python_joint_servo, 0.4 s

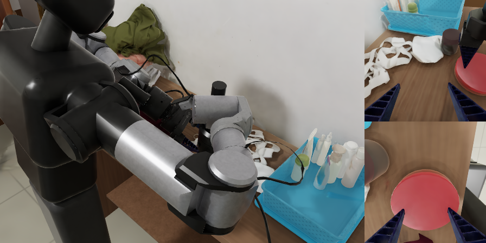R joints -19 -85 17 -133 -82 83 45, 239 -293 40, 0 0 -100, -100 -9 0, 71. L joints -68 33 -76 -115 16 43 38, 335 -189 80, 37 -80 -48, -91 -40 -4, 80. Camera -229 -708 790, 52 57 -64, 74 -67 0
right.servo_j([-0.326, -1.486, 0.302, -2.329, -1.426, 1.457, 0.790])
right.gripper.move(0.071)
left.servo_j([-1.180, 0.576, -1.329, -2.012, 0.281, 0.745, 0.664])
left.gripper.move(0.080)

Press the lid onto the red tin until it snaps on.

right.servo_j([-0.328, -1.468, 0.317, -2.323, -1.405, 1.460, 0.791])
right.gripper.move(0.070)
left.servo_j([-1.070, 0.572, -1.311, -2.014, 0.153, 0.720, 0.636])
